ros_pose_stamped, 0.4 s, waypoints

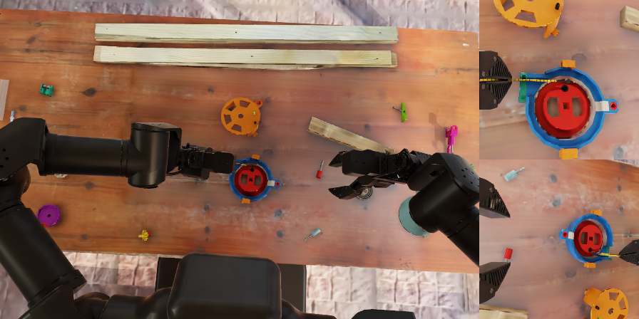R 340 -253 125, 0 42 -91, 100 0 0, 59. L 381 54 43, 25 -30 -92, -96 7 -28, 3. Camera 141 -22 1122, 22 2 -97, 7 -100 0
right_pose: {position: {x: 0.3404, y: -0.2529, z: 0.1253}, orientation: {x: -0.689, y: -0.692, z: -0.153, w: 0.152}}
right_gripper: {position: 0.0591}
left_pose: {position: {x: 0.3813, y: 0.0537, z: 0.0429}, orientation: {x: 0.651, y: -0.733, z: 0.199, w: 0.006}}
left_gripper: {position: 0.0026}

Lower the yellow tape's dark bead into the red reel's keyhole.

right_pose: {position: {x: 0.3411, y: -0.2535, z: 0.1256}, orientation: {x: -0.689, y: -0.692, z: -0.152, w: 0.152}}
right_gripper: {position: 0.0604}
left_pose: {position: {x: 0.3712, y: 0.0550, z: 0.0409}, orientation: {x: 0.615, y: -0.724, z: 0.299, w: -0.087}}
left_gripper: {position: 0.0000}
